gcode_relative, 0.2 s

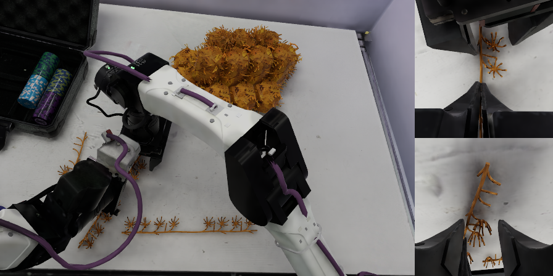R 318 34 24, 4 -3 -100, -24 -97 2, 41. L 272 75 22, 72 -40 -56, -49 -87 0, 3. Camera 3 1 717, 47 -14 -87, -5 -99 13

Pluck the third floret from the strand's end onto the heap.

T1 G91 G1 X0.8 Y0.8 Z-0.3 A0.0 B0.0 C0.0 S37.1
T2 G91 G1 X0.0 Y0.0 Z0.0 A0.0 B0.0 C0.0 S0.0
